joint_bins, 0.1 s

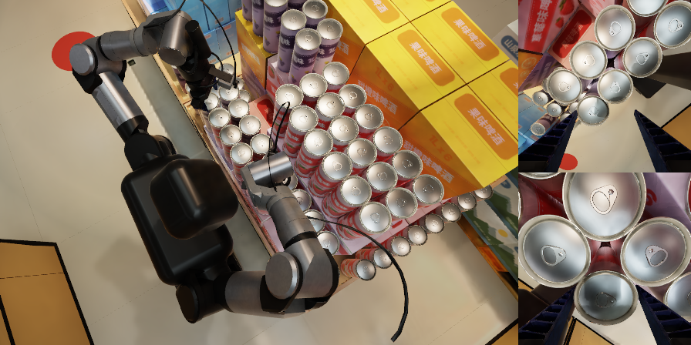R joints 33 -168 -76 -119 50 -61 126, 254 -29 207, 8 8 -99, 73 -69 0, 90. L joints -108 119 -68 -120 125 97 100, 245 329 297, 14 -14 -98, -71 -70 0, 90. Camera 132 -195 1145, 14 25 -96, 87 -50 0

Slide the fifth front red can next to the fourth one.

128 128 128 128 128 128 128 225 128 128 128 128 128 128 128 223
